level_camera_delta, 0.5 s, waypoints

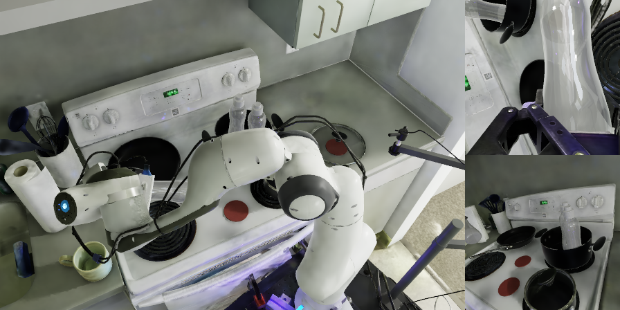R -263 910 637, 25 72 65, -20 69 -69, 66. Camera 1147, 0 76 65, 100 0 0

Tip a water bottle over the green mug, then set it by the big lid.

R475523488491485471461
